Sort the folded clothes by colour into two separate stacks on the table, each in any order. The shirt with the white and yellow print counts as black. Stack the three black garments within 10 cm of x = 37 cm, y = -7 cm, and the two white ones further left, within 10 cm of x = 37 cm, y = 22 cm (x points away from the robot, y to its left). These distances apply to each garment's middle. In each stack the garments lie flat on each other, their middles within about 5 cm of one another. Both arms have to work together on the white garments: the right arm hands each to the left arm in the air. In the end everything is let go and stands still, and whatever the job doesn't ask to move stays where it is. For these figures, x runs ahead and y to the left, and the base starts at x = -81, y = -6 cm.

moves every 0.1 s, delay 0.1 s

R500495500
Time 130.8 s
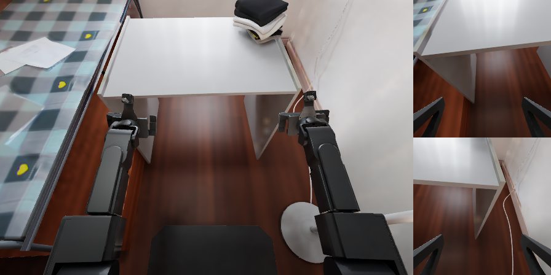C560 R579629349512552584599483496099e581606231 L440631348492554584599513501099e434607231

R499488501
R499473502
R499457503
R500442504504499499500
R502432506505500499500
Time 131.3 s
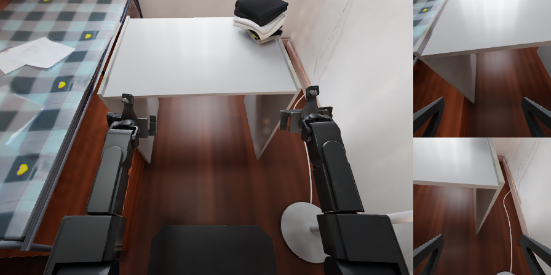C560 R578622347512556582599484497099e582606231 L440631348492554584599513501099e434607231

R502432507506500500500
R501438506506499500500
R502458503504500499500
R502471503503500499500
R501484503
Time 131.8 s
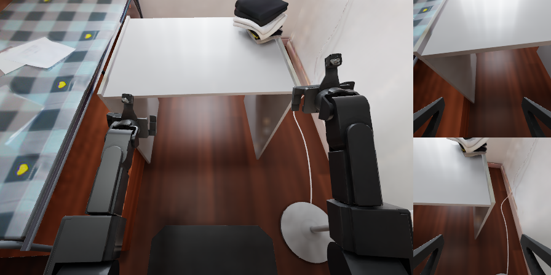C560 R578600348512554583599484496099e584605236 L440631348492554584599513501099e434607231

R502489503
R502492502
R502493502
R502493502
R502494502
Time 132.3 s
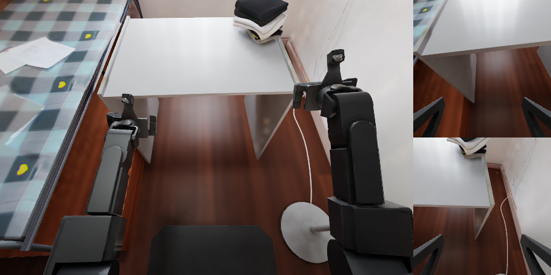C560 R579598348512554584599484496099e585604238 L440631348492554584599513501099e434607231

R501496501
hold
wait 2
B505500500
B510500499
B515500500
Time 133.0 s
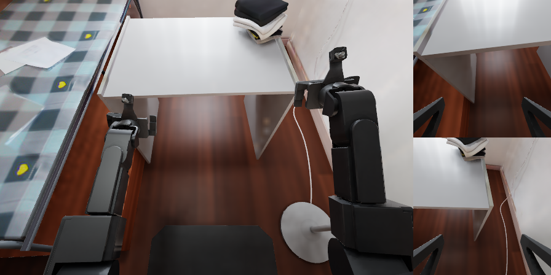C560 R579596349512553584599483496099e585604239 L440631348492554584599513501099e434607232

B519500500
B520500500
B520500500
B520500500
B520500500
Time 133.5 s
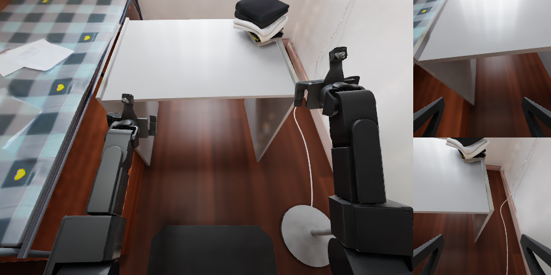C560 R578598351512553584599483497099e585605240 L439632349491554584599513502099e434608232

B520500500
B521501500
B521501500
B521501500
B521501500
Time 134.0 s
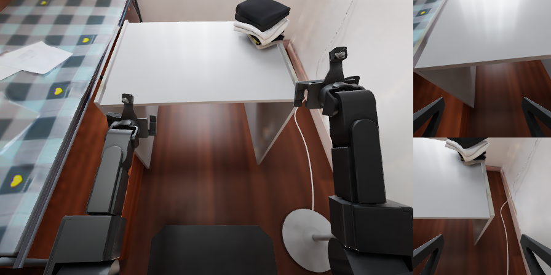C560 R578598350512553584599483496099e585606239 L439632348491554584599513502099e434608231

B520501500
B520501500
B520501500
B520501500
B520501500
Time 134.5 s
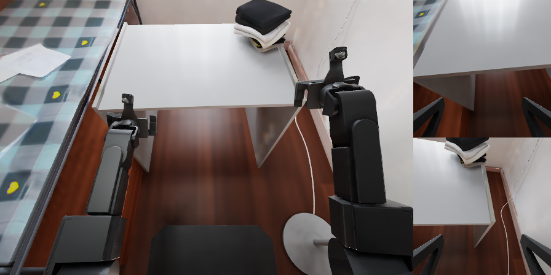C559 R578595350512553584599483496099e585603239 L440629349491554584599513502099e434605231

B521501500
B521501500
B521501500
B521501500
B520501500
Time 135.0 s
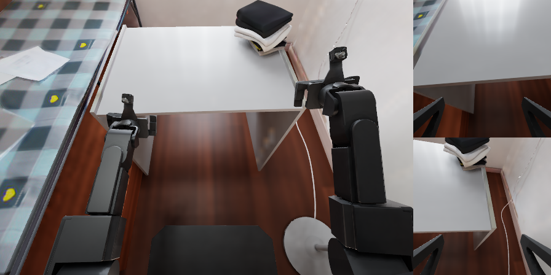C560 R579597351511553584599483497099e587604240 L441631349491554584599513502099e436607231

B520501500
B520501500
B520501500
B520501500
B520501500
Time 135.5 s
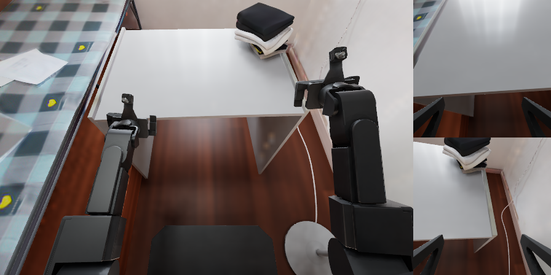C560 R579597351512553584599483496099e585605240 L440632350491554584599513501099e434608232

B520501500
B521501500
B521501500
B521501500
B521501500
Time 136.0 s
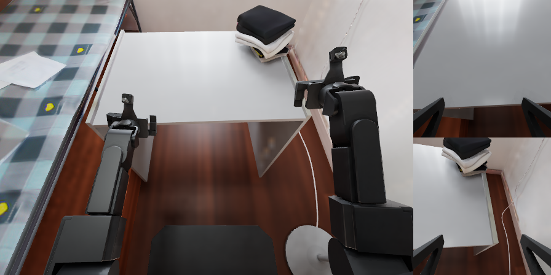C560 R578596351512553584599483496099e584604240 L439631350491554584599513502099e433607232

B520501500
B520501500
B520501500
B520501500
B520502500
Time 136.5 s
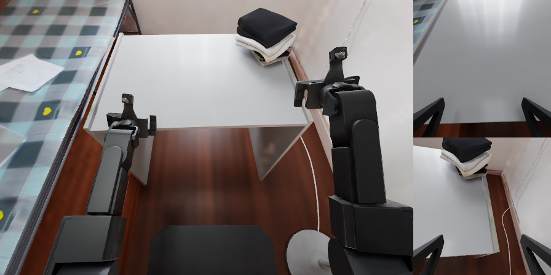C559 R577599350512553584599483497099e584606240 L438633348491554584599513502099e433609231

B520502500
B521502500
B521501500
B521501500
B521501500
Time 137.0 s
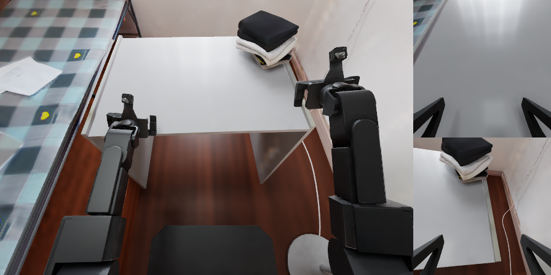C560 R577600351512553584599483497099e584608241 L438634350491554584599513502099e433611232

B520501500
B520501500
B520501500
B520501500
B520501500
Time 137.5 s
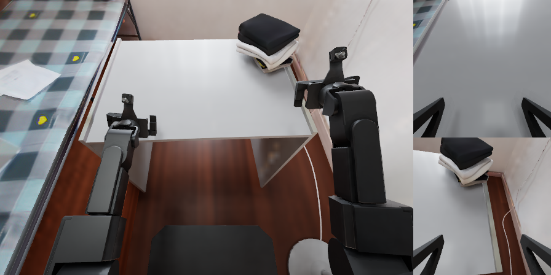C560 R580599351511553584599483497099e587607240 L441633349491554584599513503099e436610231

B520501500
B520501500
B520501500
B521502500
B521502500
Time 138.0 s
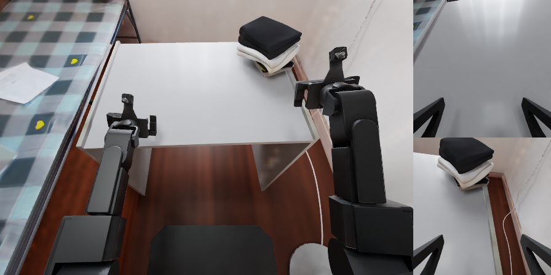C560 R581597350512553584599483497099e588605239 L442632349491554584599513502099e437608231

B521502500
B521501500
B520501500
B520501500
B520501500
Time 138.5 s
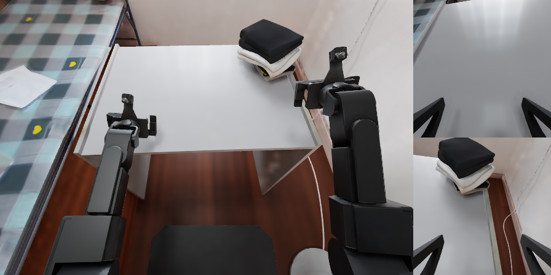C560 R579592350511553584599483497099e586600239 L440626348491554584599513502099e435602230

B520501500
B521501500
B521501500
B521501500
B521501500
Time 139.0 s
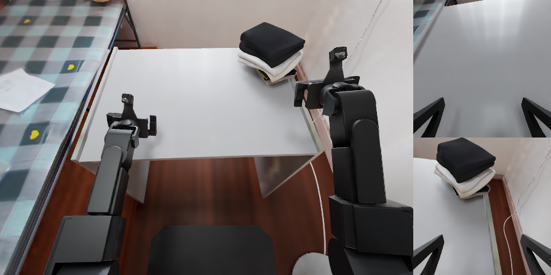C560 R577597352511553584599483497099e585605241 L438632349490554584599513503099e434608231

B520501500
B520501500
B520502500
B520502500
B520502500
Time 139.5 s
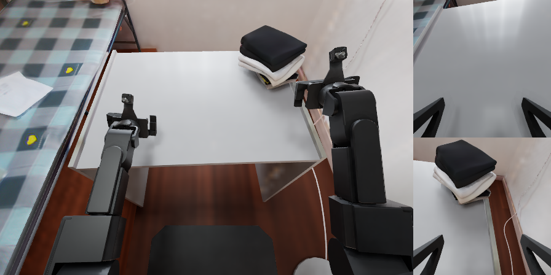C559 R576595353511553584599483498099e584602242 L437629350490554584599513503099e433605232

B521501500
B521501500
B521501500
B521501500
B520501500
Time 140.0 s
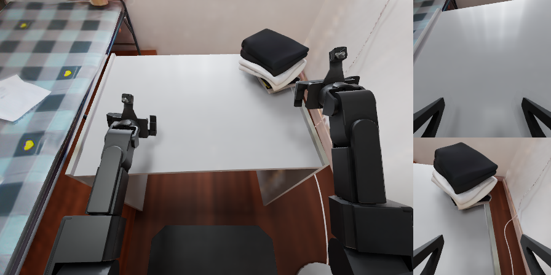C560 R582599349511553584599483497099e589607239 L443634347491554584599513503099e438610229

B520501500
B520501500
B520501500
B520501500
B521501500
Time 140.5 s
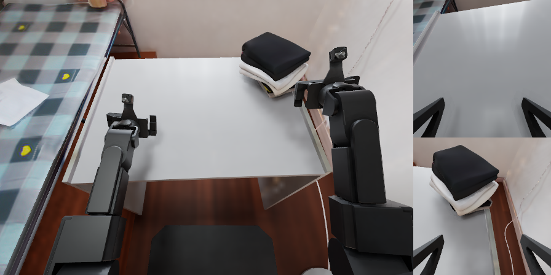C559 R574597349511553584599483497099e582605239 L435631347490554584599513503099e431608229

B521501500
B521502500
B521502500
B520502500
B515501500
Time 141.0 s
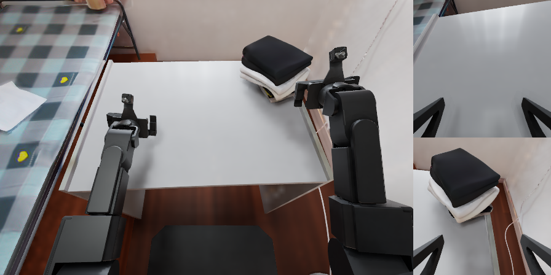C560 R577593355511553584599483497099e584601244 L438627353491554584599513502099e433604235

B510501500
B506501500
hold
hold
hold
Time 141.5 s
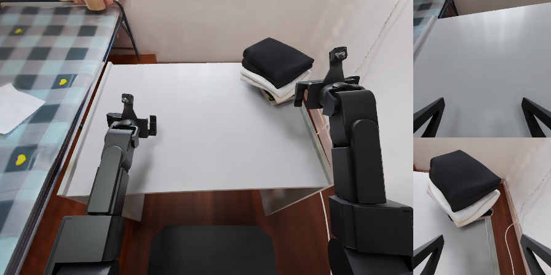C560 R574596350511553584599483497099e582603239 L435630348491554584599513502099e430606230

hold
R500500502500497498460
R500501503500495496460
R503501506500491491471
R502502508500486488491
R502503510500485487500
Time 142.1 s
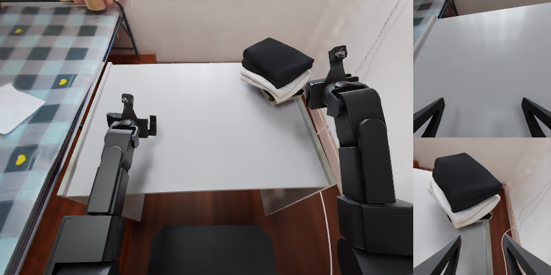C560 R574594351507550586597475507054e587601239 L435630348491554584599513502099e430606230

R503505510499485487500
R501506510499485487500
R504506510499486487500
R503506509498485487500
R503506510499485487500
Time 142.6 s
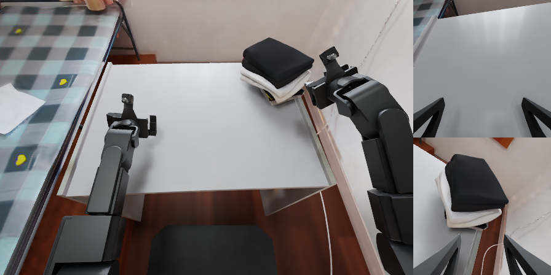C560 R575594355494549587583454532054e602592242 L435630348491554584599513502099e430606230

R504505510499486487500
R505507509498486486500
R504506510499485487500
R506505511499486487500
R507506510499487486500
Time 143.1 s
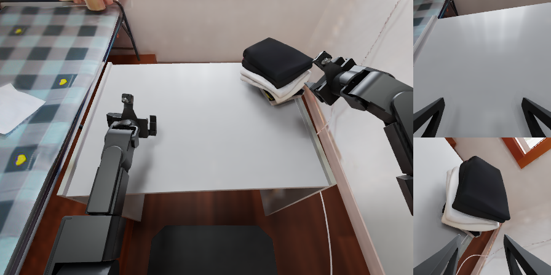C560 R575594359480551583558438552054e614581249 L435630348491554584599513502099e430606230

R505506509499486486500
R504506509499485487500
R506505510499486487500
R507506510499487487500
R506506510499486486500
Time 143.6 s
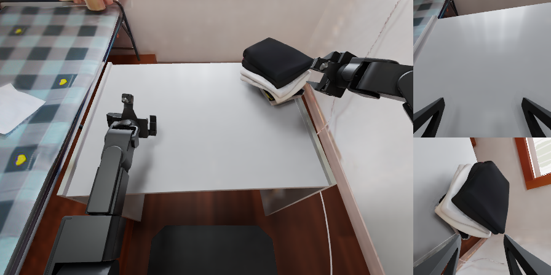C560 R575594363470556577526427563054e620569257 L435630348491554584599513502099e430606230

R505506509499486486500
R506504509499486487500
R506505509499486487500
R507506509499487486500
R506506509499487487500
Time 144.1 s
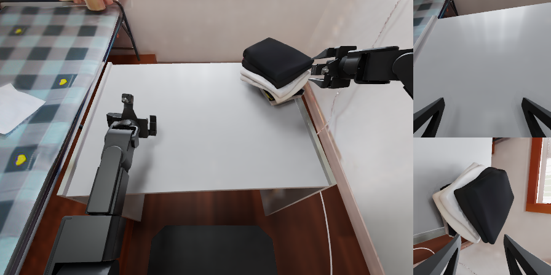C560 R576594367463563569490424564054e623558265 L435630348491554584599513502099e430606230

R506506508499486487500
R508505509499487486500
R508504509499487487500
R506503506500492492500
R507505506500493492500
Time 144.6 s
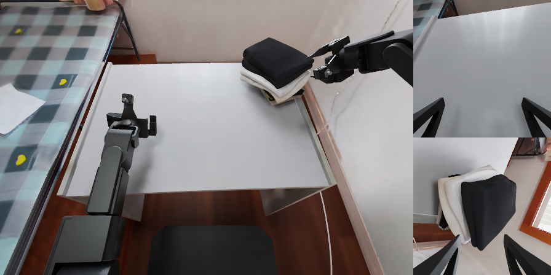C560 R576594371461571559457429557054e623547274 L435630348491554584599513502099e430606230

R506506505499489489500
R507504506499493491500
R504500507500496495500
R502505504499495495500
R502505503499497496500
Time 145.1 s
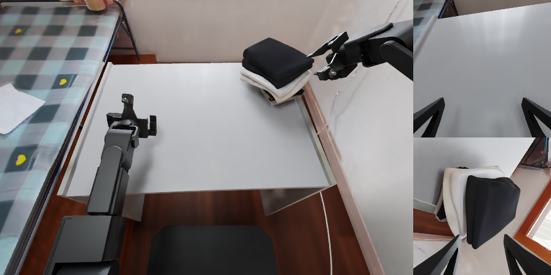C560 R578595372462575554443435550054e622542277 L435630348491554584599513502099e430606230

R501502503
R499502502
R499503502
R499503502
R499503502
R498502502
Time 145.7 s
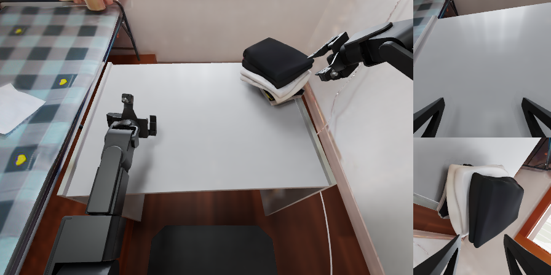C560 R579596373463576553441437550054e622541278 L435630348491554584599513502099e430606230

R497501502
R497500501
hold
hold
hold
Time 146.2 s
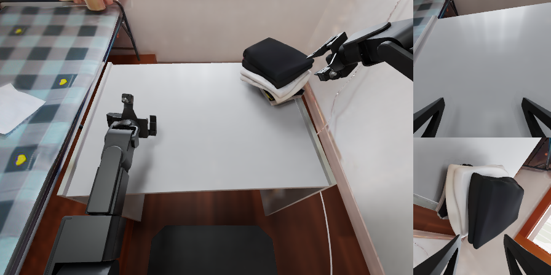C560 R579596373463577553440437550054e621542279 L435630348491554584599513502099e430606230

R499505502
R498510505
R496522510
R495530513
R495533513
R495533510
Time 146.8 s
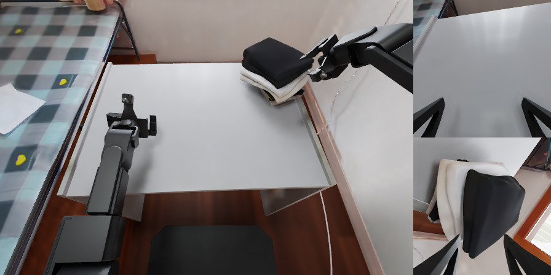C560 R576602379463575554440436548054e617544283 L435630348491554584599513502099e430606230

R498528506
R498523504
R501514501499500500460
R502510499499500500460
R502507497499500500460
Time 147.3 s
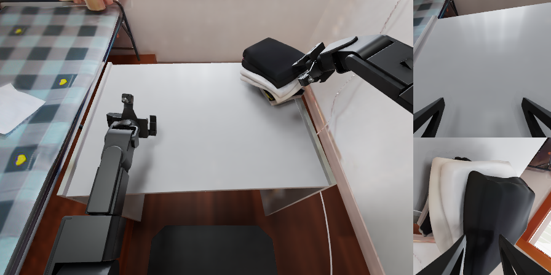C560 R574609383463576554440436548032e611547287 L435630348491554584599513502099e430606230

R500507497499500500478
R500507497499500500489
R500507497499501500490
R500507497499501500490
R500506497
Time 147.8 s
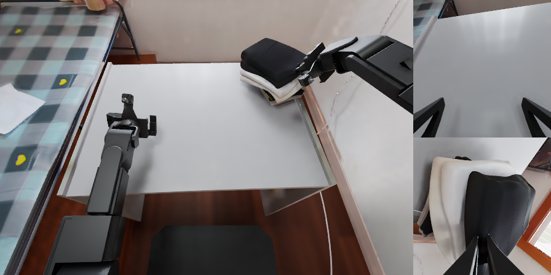C560 R575610383463576554440436548010e611547287 L435630348491554584599513502099e430606230

R499501498
R498496499
R496481503
R494466506
R493448512
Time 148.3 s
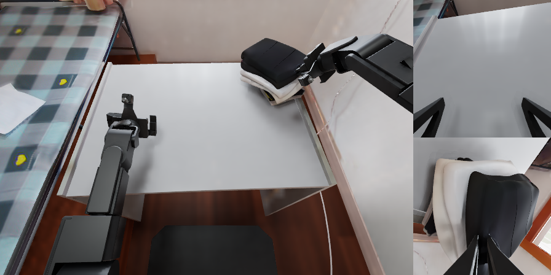C560 R575609382465578552440439552010e611546288 L435630348491554584599513502099e430606230

R489433516504498501491
R489425519505498501492
R490426517505498501492
R492436514504499500492
R491443512504498501492
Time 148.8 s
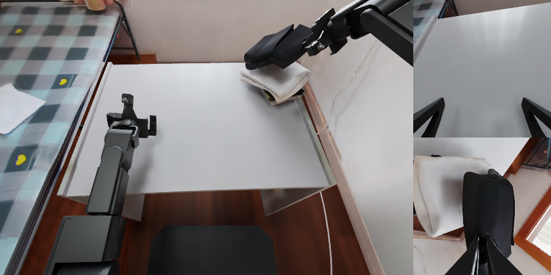C560 R572586387465579551440439552009e611536291 L435630348491554584599513502099e430606230

R492457510504498501492
R492467508504499501492
R493478505503499501492
R494482504503498501492
R495482504503498501492
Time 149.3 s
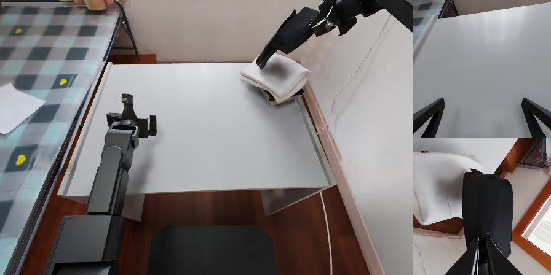C560 R571577389464578551441439552009e610530293 L435630348491554584599513502099e430606230

R495482505503499500492
R496481505503499500492
R495482505504499501492
R497486504503499501492
R497494500
